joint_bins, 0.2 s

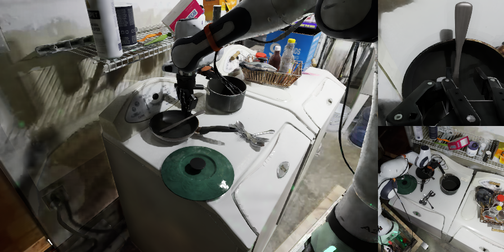R joints -1 20 9 -106 -4 126 -73, 627 76 73, -1 -1 -100, -99 12 0, 36. Camera 13 533 548, 64 -50 -58, -60 -80 2

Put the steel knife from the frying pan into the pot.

128 129 128 128 128 129 129 104
